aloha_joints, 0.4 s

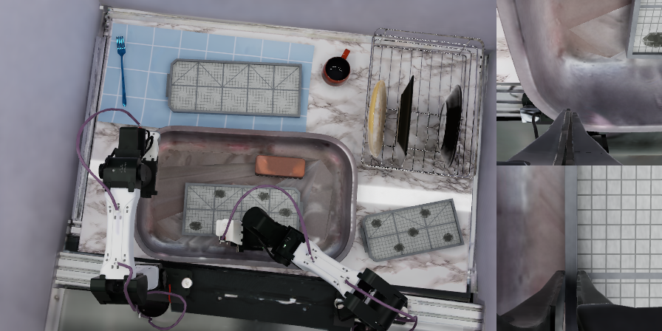R joints 61 101 57 -7 -22 -25, 149 82 47, -7 70 -72, 100 8 -3, 7. L joints 4 87 89 -88 2 3, 232 326 204, 7 0 -100, 5 -100 1, 0. Camera 148 55 1505, 14 2 -99, 13 -99 0
[0.075, 1.521, 1.558, -1.529, 0.026, 0.049, 0.00, 1.072, 1.761, 0.994, -0.127, -0.390, -0.439, 0.08]

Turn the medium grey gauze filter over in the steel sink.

[0.075, 1.521, 1.558, -1.529, 0.026, 0.049, 0.00, 1.072, 1.781, 0.936, -0.031, -0.387, -0.427, 0.00]
